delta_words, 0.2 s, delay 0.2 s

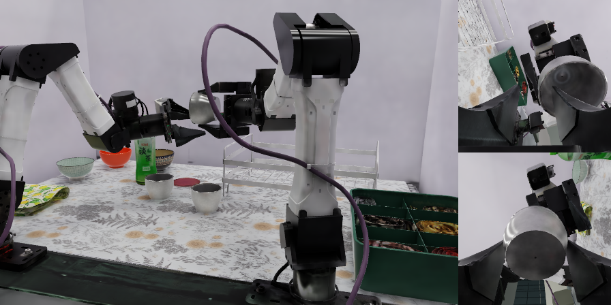R -58 113 946, -69 3 73, -1 100 -5, 77. L -74 155 968, 98 -14 16, -9 -96 -27, 43. Camera 374, 0 23 97, 100 0 0

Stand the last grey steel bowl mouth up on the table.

R up 1 tipaway 0 close 41 L right 8 up 7 away 5 tipaway 1 ccw 1 close 43
